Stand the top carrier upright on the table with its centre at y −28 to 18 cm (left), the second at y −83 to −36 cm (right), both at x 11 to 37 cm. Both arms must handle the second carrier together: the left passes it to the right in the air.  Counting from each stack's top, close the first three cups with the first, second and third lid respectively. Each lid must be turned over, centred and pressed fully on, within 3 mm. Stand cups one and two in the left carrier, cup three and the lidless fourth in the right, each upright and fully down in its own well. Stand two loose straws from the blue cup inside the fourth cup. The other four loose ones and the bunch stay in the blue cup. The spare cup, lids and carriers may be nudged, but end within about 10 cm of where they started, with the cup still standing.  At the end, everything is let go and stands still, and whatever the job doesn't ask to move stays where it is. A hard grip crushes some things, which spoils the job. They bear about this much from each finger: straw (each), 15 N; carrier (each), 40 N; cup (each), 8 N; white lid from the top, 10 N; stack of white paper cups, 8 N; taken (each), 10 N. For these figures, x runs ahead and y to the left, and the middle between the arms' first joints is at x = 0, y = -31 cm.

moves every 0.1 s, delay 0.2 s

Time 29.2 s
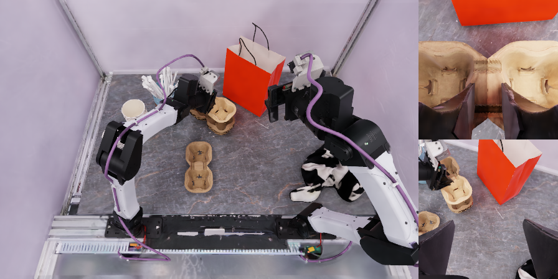C560 R543635362471533590594494533087 L497704411557553563574501433029

L500509500
L499508500
L499508501
L500507500
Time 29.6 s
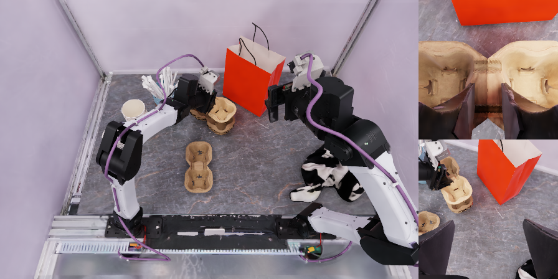C560 R543635362471533590594494533087 L497704411557553563574500433029

L500505500
hold
hold
hold
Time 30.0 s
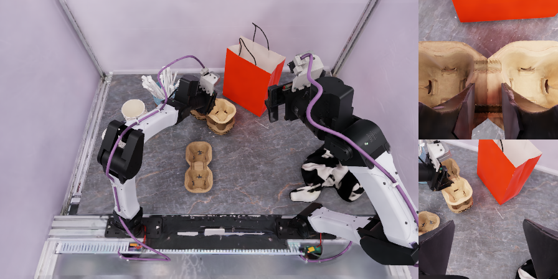C560 R543635362471533590594494533087 L496706411556554562574500433029

R498504498500498500460 L503499494500503500490
R497508496500495499460 L506498488500505500490
R494517492500490498460 L513496475500511500490
R491522489500486497481 L519494462500516500490
